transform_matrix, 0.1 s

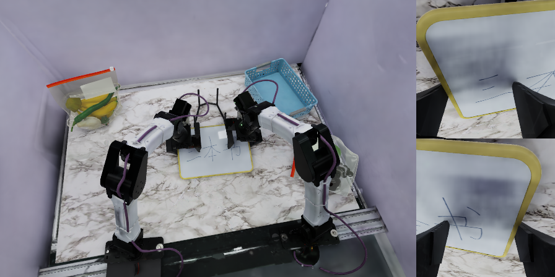R 367 -106 34, 18 21 -96, 9 -98 -20, 86. L 358 105 34, 20 -20 -96, -2 -98 20, 87. Camera -105 48 971, 48 -3 -88, -8 -100 -1
right matrix: 0.979 0.086 0.185 0.367 0.046 -0.977 0.209 -0.106 0.198 -0.196 -0.960 0.034; gripper: 0.086
left matrix: 0.979 -0.024 0.202 0.358 0.017 -0.980 -0.197 0.105 0.203 0.196 -0.959 0.034; gripper: 0.087

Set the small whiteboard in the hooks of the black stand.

right matrix: 0.972 0.109 0.207 0.373 0.040 -0.950 0.311 -0.092 0.230 -0.294 -0.928 0.040; gripper: 0.085
left matrix: 0.972 -0.074 0.225 0.367 -0.001 -0.951 -0.309 0.094 0.237 0.300 -0.924 0.039; gripper: 0.085
